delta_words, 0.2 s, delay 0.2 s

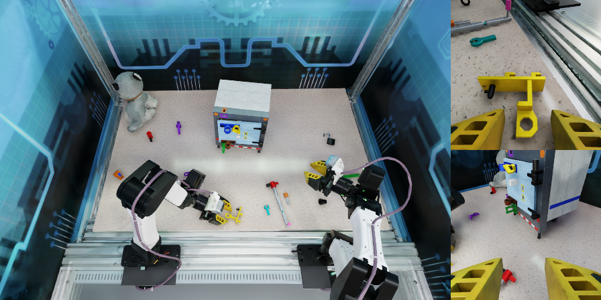R 275 799 394, -75 21 63, 64 1 76, 33. L -6 972 293, 87 38 -31, -34 -1 -94, 38. Camera 984, -1 86 51, 100 1 0

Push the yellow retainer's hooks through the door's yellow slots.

R up 2 tipaway 1 open 1 L away 1 tipaway 0 close 5
